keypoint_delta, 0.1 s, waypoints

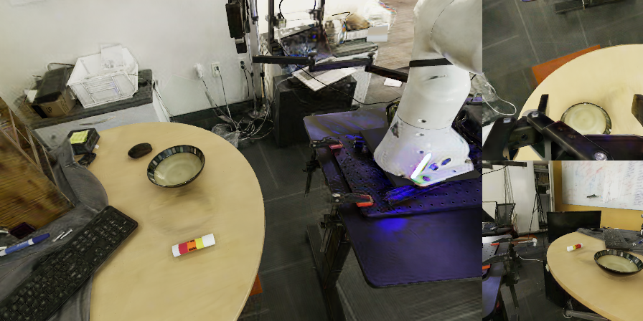R -15 217 604, 6 99 11, -11 11 -99, 88. Camera 654, -7 70 71, 99 10 0

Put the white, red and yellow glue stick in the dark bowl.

R471550453493503495503497493
